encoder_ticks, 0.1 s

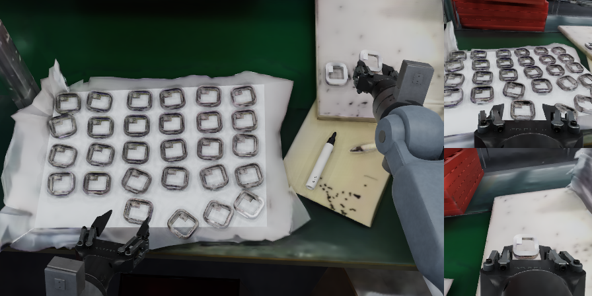R joints 2 65 -33 37 77 -19 11, 865 -300 79, 82 2 -57, -6 -99 -12, 43. L joints 41 -43 19 -117 -70 21 -47, 532 129 88, 82 -17 -55, -16 -98 7, 65. Camera 228 -42 989, 44 2 -90, 5 -100 0
2075,2789,1668,2464,2919,1829,2171,43,2517,1561,2259,714,1246,2291,1508,65

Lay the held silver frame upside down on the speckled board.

2064,2797,1621,2442,2860,1891,2150,29,2504,1523,2284,725,1263,2323,1446,65
